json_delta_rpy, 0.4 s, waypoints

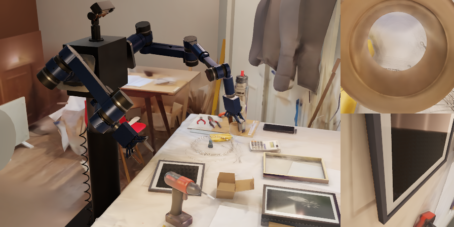R 301 -232 71, 78 -10 -62, 63 13 77, 74. L 604 217 85, 15 21 -96, 78 -62 -1, 63. Camera 935 -1677 852, -32 88 -34, 94 34 0

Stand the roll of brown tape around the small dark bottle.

{"right": {"position": {"x": 0.2, "y": -0.2, "z": -0.2}, "rotation": {"roll": 0.1, "pitch": 0.0, "yaw": 0.0}, "grip": 1.00}, "left": {"position": {"x": -82.3, "y": -79.2, "z": -1.6}, "rotation": {"roll": -0.3, "pitch": 0.2, "yaw": -26.4}, "grip": 0.28}}
